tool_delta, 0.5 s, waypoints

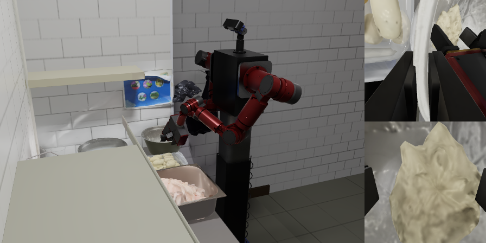R -112 851 1871, -48 86 -16, -38 -4 93, 78. L -49 763 1763, -24 85 46, -39 -52 76, 7. Camera 891, 0 34 94, 100 0 0

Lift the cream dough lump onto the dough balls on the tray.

R521490509509516502501 L500500500500500500494
